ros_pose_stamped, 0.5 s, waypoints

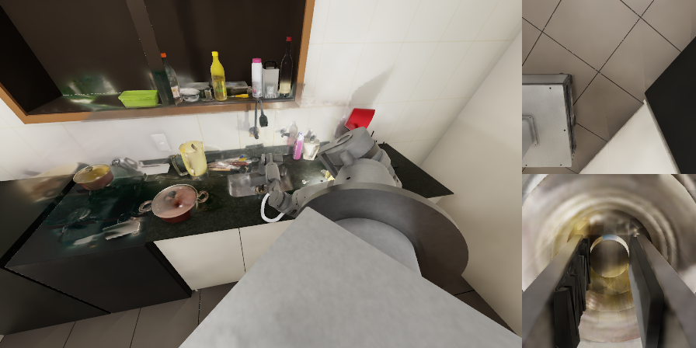R 626 -683 -103, 12 -7 -99, -48 -88 0, 19. L 479 534 231, 0 2 -100, 100 -2 0, 96. Base. Head -47 41. Camera 40 -45 799, 51 -56 -66, -74 -67 0
right_pose: {position: {x: 0.6257, y: -0.6825, z: -0.1033}, orientation: {x: 0.966, y: -0.249, z: 0.067, w: 0.017}}
right_gripper: {position: 0.0186}
left_pose: {position: {x: 0.4792, y: 0.5337, z: 0.2313}, orientation: {x: -0.715, y: -0.699, z: -0.009, w: 0.007}}
left_gripper: {position: 0.0959}
base: {forward: 0.0000, left: 0.0000, turn_left: 0.000}
head: {pan: -0.829, tilt: 0.721}

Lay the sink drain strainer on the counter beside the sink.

right_pose: {position: {x: 0.6357, y: -0.6502, z: -0.0183}, orientation: {x: 0.968, y: -0.227, z: 0.104, w: 0.024}}
right_gripper: {position: 0.0132}
left_pose: {position: {x: 0.4791, y: 0.5338, z: 0.2313}, orientation: {x: -0.715, y: -0.699, z: -0.010, w: 0.007}}
base: {forward: -0.0001, left: 0.0000, turn_left: 0.000}
head: {pan: -0.827, tilt: 0.720}
